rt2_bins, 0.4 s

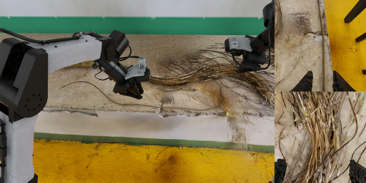R 491 -336 80, 13 25 -96, 99 -7 12, 77. L 345 30 65, -22 -62 -75, -97 11 20, 26. Camera -24 -15 646, 54 8 -83, 7 -100 -5

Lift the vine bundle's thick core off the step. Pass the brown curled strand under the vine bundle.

0 132 131 112 128 128 128 47 128 127 127 128 128 129 185
